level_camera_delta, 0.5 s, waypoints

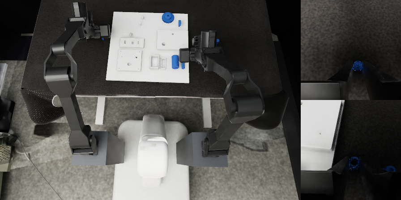R 213 814 486, -4 78 63, 100 0 6, 13. L -286 823 603, -2 84 55, 100 0 5, 11. Camera 838, 0 96 29, 100 0 0

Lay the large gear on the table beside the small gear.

R500492499500500500513 L503490500500500500514
